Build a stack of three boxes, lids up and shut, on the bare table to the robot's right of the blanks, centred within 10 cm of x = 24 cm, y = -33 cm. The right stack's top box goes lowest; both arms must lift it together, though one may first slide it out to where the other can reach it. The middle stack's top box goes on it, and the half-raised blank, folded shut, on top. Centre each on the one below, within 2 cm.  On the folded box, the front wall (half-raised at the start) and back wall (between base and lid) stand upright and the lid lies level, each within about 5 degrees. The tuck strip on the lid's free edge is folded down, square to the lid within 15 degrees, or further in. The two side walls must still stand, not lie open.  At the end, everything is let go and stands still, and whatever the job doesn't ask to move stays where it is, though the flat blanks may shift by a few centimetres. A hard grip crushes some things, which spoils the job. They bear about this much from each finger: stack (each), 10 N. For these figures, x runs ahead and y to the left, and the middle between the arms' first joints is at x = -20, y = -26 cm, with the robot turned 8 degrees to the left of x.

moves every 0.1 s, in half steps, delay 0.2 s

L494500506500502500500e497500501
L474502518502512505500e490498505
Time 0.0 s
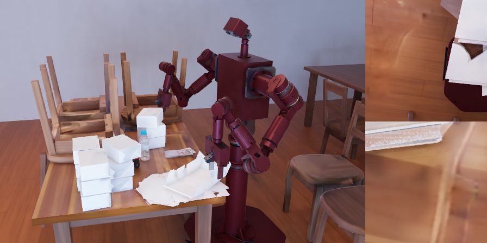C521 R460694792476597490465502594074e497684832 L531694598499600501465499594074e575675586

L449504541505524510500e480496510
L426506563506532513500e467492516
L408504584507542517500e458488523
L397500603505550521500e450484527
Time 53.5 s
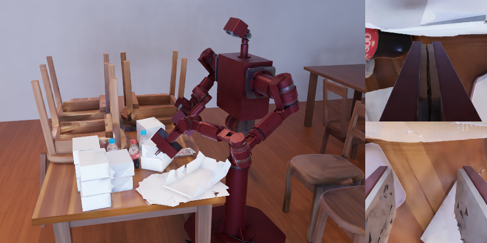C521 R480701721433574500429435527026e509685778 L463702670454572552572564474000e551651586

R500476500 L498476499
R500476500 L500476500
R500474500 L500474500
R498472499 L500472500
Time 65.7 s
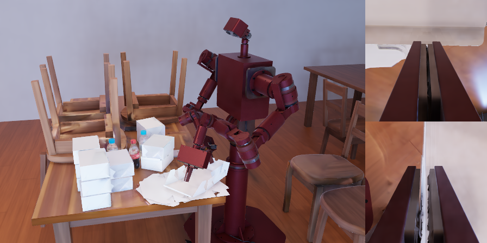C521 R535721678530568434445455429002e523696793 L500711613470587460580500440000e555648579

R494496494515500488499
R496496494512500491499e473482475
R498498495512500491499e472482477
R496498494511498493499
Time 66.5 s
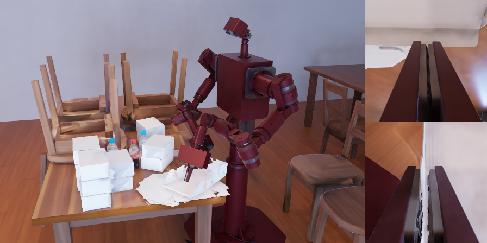C521 R533720676541575448440479423002e515689780 L500711613470587460580500440000e555648579

R499498497506500496499e479488493
R499498497503500497499e477488494
R499500496506498496499
R497500497508500494499
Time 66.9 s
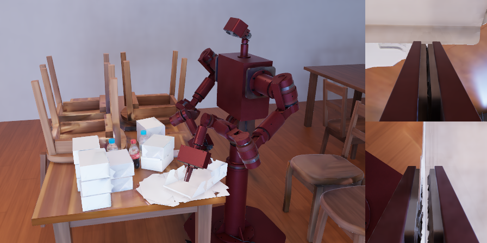C521 R533720676545576453440487421002e512686776 L500711613470587460580500440000e555648579

R497498497508500494499
R497500497509500493499
R497500497508500494499
R498500495506500494499e482482485
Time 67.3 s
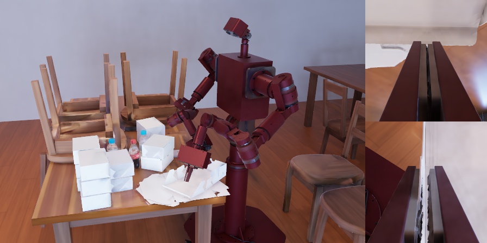C521 R532720675549576458439495421002e510683774 L500711613470587460580500440000e555648579

Re483488494
hold
hold
hold
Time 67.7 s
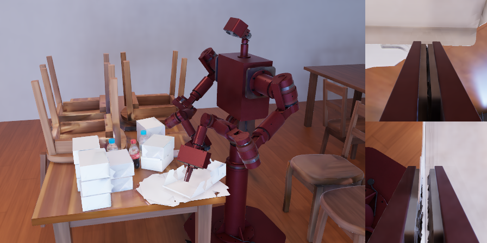C521 R531720675551576460439499421002e508681771 L500711613470587460580500440000e555648579

hold
L491504495499504502500
L483510489500508500500
L485510484
L485506482
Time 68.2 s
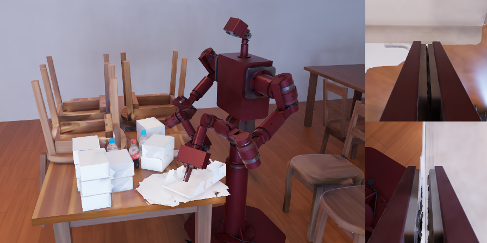C521 R531720675551576460439499421002e508681771 L498711612469587461579500438000e556648579

L484504479
L484504479e512508496
L486504480e512510496
L485504482
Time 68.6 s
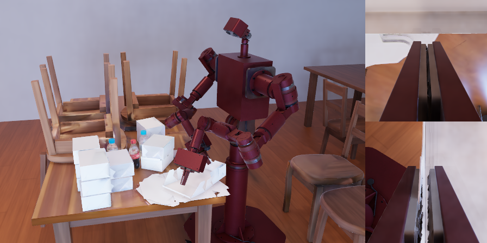C521 R531720674551576460439499421002e508681771 L495713608469587461578500437000e557647577

L484506479
L486508480
L487512483
L486514485
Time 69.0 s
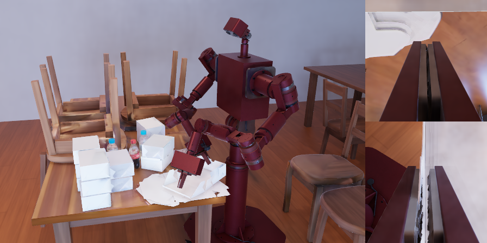C521 R531720674551576460439499421002e508681771 L491715604469587461578500438000e558648577

L491518488
L496522494
L499526497
L500526500
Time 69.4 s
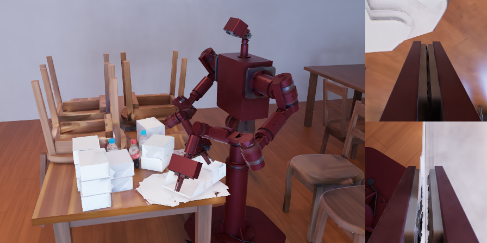C521 R531720674551576460439499421002e508681771 L489718601469587461578500438000e559649576

L504522506
L507520509
L512512515
L516502521
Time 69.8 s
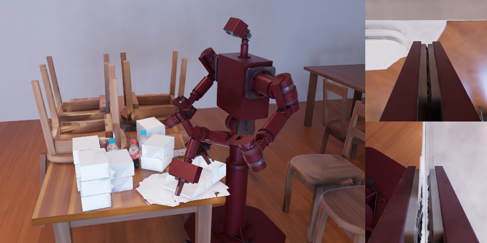C521 R531720674551576460439499421002e508681771 L490723602469587461578500438000e560651577

L516500521
L516502521
L509500512
hold
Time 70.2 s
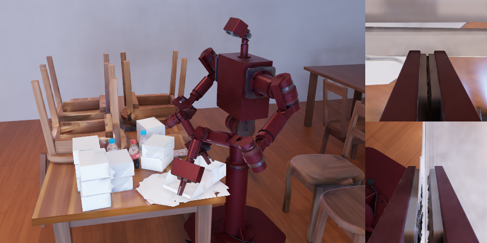C521 R531720675551576460439499421002e508681771 L493723605469587461579500438000e559652578

L500490500
L500480500
L500476500
L500474500
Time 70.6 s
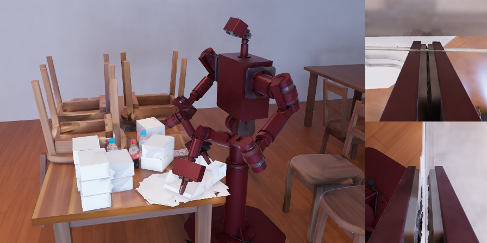C521 R532720675551576460439499421002e508681771 L493722606469587460578499438000e559652578

L500484500
L500484500
L500476500
L500472500e503500497
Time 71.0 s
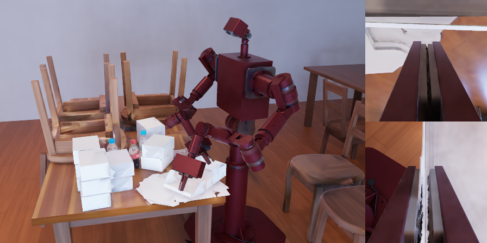C521 R532720675551576460439499421002e508681771 L493718606469587461578500438000e559651578

L500472500e503500499
L500476500
L500476500499500502514
L500474500499500502512
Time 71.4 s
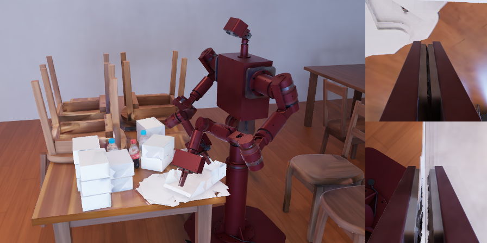C521 R532720675551576460439499421002e508681771 L494712606470587460579499438000e558649577

L498472499
L500472500
L500472500
L500472500500500500509
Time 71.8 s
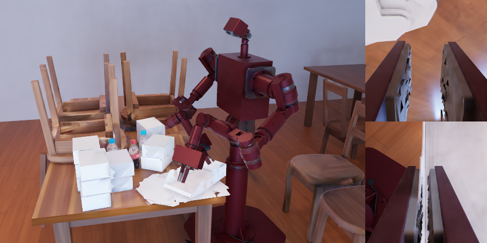C521 R532720675551576460439499421002e508681771 L494706606469586460579500438013e558647577

L500472500500500500509e499502502
L500472500e499504502
L500474500
L500474500
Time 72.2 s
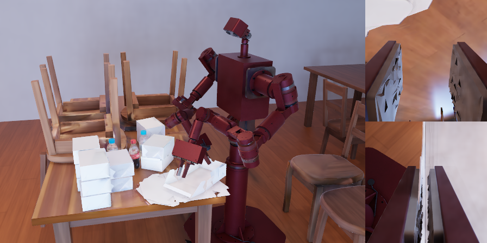C521 R532720675551576460439499421002e508681771 L493699606469586460579500438021e557646577

L500484500
L500496500
hold
hold
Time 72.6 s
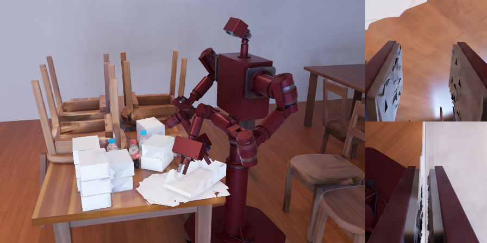C521 R532720675551576460439499421002e508681771 L494697606469586460579500438021e556645577

hold
Le500500500
L499498502504496501500e500502500
L501498503508490503500e499504502
L501498503509484505500e501506504
L502496505511478506500e500510506
L504496508513474507500e499512508
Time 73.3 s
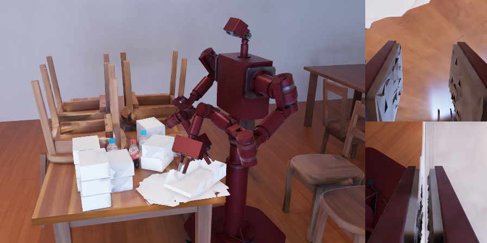C521 R532720675551576460439499421002e508681771 L494696606469587462581503442021e556645577

L504496508514472507500e502514507
L504498508518468509500e502516507
L506498508520462509500e504518508
L509498510521458507500e503520510
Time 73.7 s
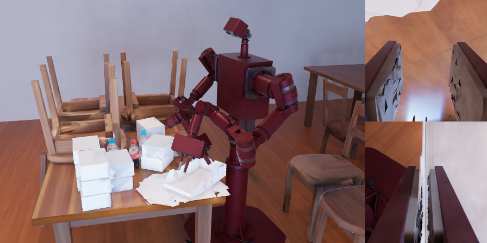C521 R532720675551576460439499421002e508681771 L494695608471589465591513460021e556648578

L511498510523456508500e503522510
L512498508523454508500e505522510
L512500508523450506500e504524512
L515502512526448505500e503526514
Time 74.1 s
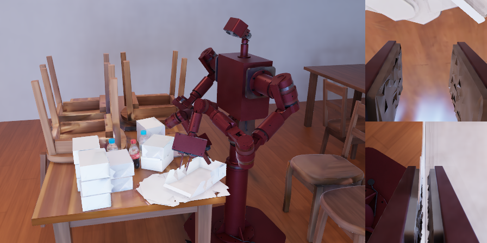C521 R532720675551576460439499421002e508681771 L496694610476593472597524500021e557653580

L517502511526446503500e505526515
L519504511525444501500e505528515
L521506512526442499500e507528517
L524506511526440499500e509530516
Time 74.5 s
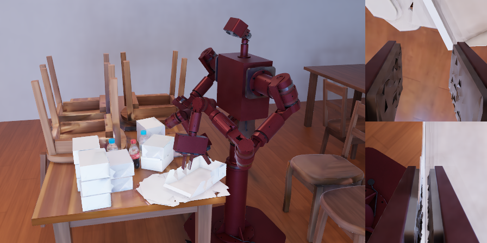C521 R532720675551576460439499421002e508681771 L499694611483596480589524539021e558658583

L526506511525440496500e509530516
L525508513524440492500e508528518
L527510514525440490500e510530519
L529512513523442489500e512530519
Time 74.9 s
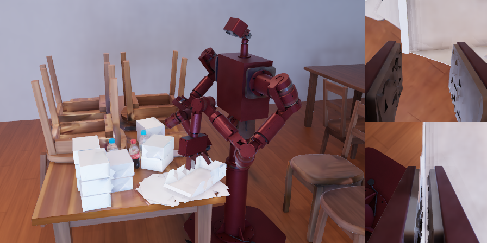C521 R532720675551576460439499421002e508681771 L505695614491599493562511578021e560664586

L529510513522442487500e512530519
L531510513521442484500e512528519
L531512513521446482500e514528520
L531512513520448480500e514528520
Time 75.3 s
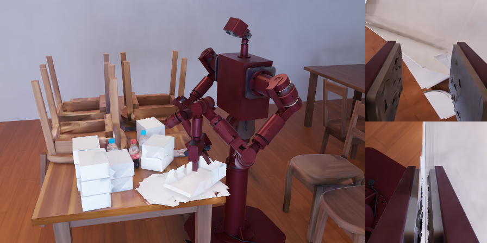C521 R532720675551576460439499421002e508681771 L512698616501599510515490598021e563671591

L531512513518448479500e514526520
L531512515516452478500e514526520
L531510515514456478500e514524520
L529510513514458478500e514522520
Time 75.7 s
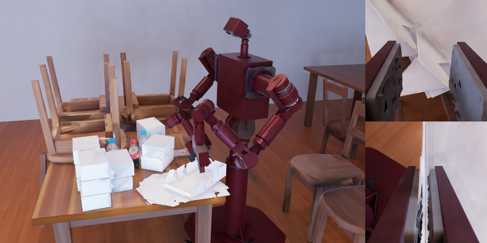C521 R532720675551576460439499421002e508681771 L518700619510596526473478594021e565676595

L528510512514462478500e513520517
L527508514512466479500e513518517
L523508513509468480500e511516517
L522508510509472482500e510514514
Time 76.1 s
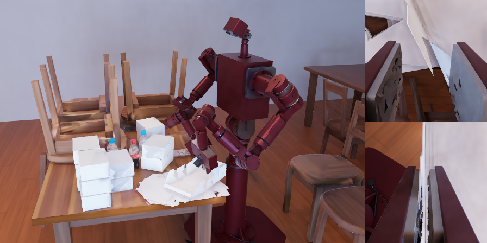C521 R532720675551576460439499421002e508681771 L525702622516591538443477579021e568680599

L520506509508478484500e509512512
L516504508507482486500e507510511
L513504507507484487500e506508508
L509502505503488491500e504506506
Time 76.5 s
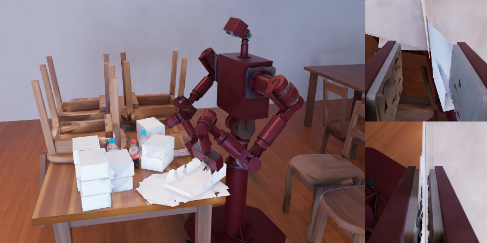C521 R532720675551576460439499421002e508681771 L529704624519586546428481566021e570683602

L506502502501494496500e501502503
Le502502501
hold
hold
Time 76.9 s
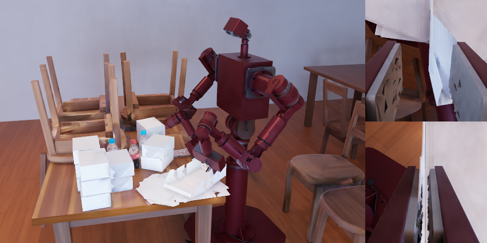C521 R532720675551576460439499421002e508681771 L530704624521585549423483562021e571684603

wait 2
L499510504
L495522509501498498500
L495526509
L497526509500498500500e523500478
L497516508e523496472
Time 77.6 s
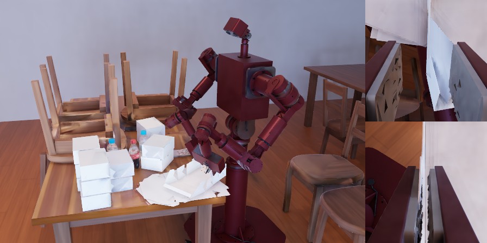C521 R532720675551576460439499421002e508681771 L529708626520584550423483561021e572685602

Re487494502 L501518503
Re487494502 L499524504
L499526504
L499516502
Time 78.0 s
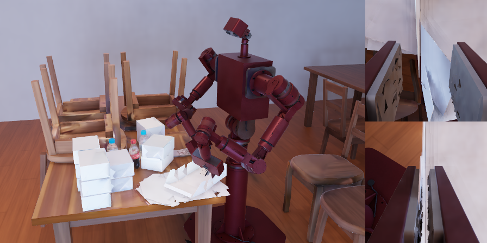C521 R532720674551576460439499421002e507680772 L529711627520584550422482561021e575685600

L499516502
L499520504
L501518504
L501514504500498500494
